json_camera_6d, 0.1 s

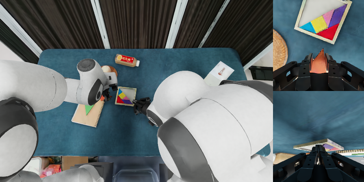R -7 65 889, -60 -28 75, -68 67 -29, 1. L -167 24 868, 7 38 92, 24 89 -38, 27. Camera 867, -1 -41 -91
{"right": {"position": [-0.007, 0.065, 0.889], "rotation": [0.423, 0.687, 0.591, -0.681, 0.671, -0.292], "gripper": 0.001}, "left": {"position": [-0.167, 0.024, 0.868], "rotation": [0.967, -0.252, 0.028, 0.244, 0.891, -0.383], "gripper": 0.027}}

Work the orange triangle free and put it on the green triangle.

{"right": {"position": [0.002, 0.086, 0.909], "rotation": [0.454, 0.703, 0.548, -0.682, 0.670, -0.294], "gripper": 0.000}, "left": {"position": [-0.200, 0.045, 0.848], "rotation": [0.988, -0.156, 0.004, 0.145, 0.907, -0.395], "gripper": 0.000}}
